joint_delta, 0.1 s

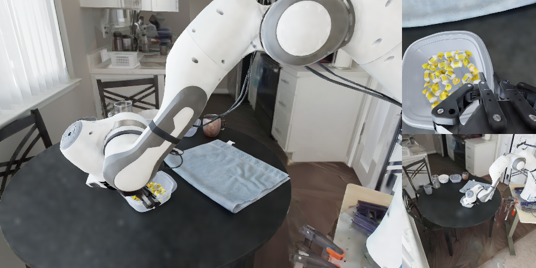R joints 20 53 4 -85 -34 113 -22, 606 138 45, -10 -57 -82, -93 35 -13, 17. Camera 152 589 550, 50 -76 -41, -83 -55 2

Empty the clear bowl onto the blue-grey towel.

R479439505449505513477483
